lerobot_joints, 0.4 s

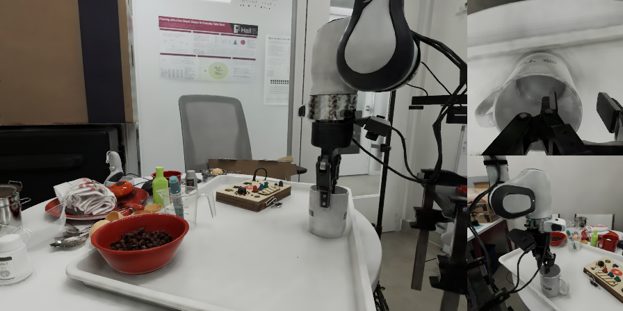R joints -4 25 -3 -154 8 178 -9, 382 -60 86, -1 0 -100, 9 100 0, 42. Camera 337 519 276, 40 -90 -17, -91 -41 0
{"j1.pos": -4.1, "j2.pos": 24.5, "j3.pos": -2.8, "j4.pos": -153.7, "j5.pos": 8.2, "j6.pos": 178.2, "j7.pos": -9.5, "grip.pos": 50}

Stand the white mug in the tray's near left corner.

{"j1.pos": -4.1, "j2.pos": 24.7, "j3.pos": -2.7, "j4.pos": -153.7, "j5.pos": 8.2, "j6.pos": 178.4, "j7.pos": -9.5, "grip.pos": 2}
